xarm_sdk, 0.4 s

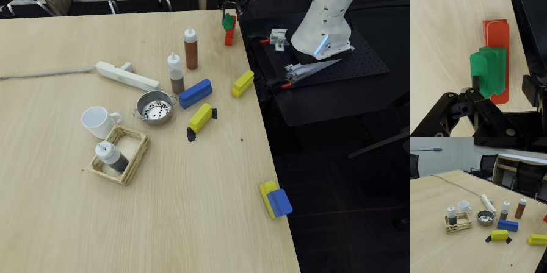R 273 -183 96, -3 1 -100, -89 45 3, 56. Camera 548 592 621, -10 -44 -89, -98 21 1
arm.set_servo_cartesian([272.7, -183.3, 95.8, 178.3, -0.4, -116.6])
arm.set_gripper_position(544)

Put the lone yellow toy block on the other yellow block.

arm.set_servo_cartesian([274.2, -115.4, 136.7, 179.2, 0.1, -123.0])
arm.set_gripper_position(547)
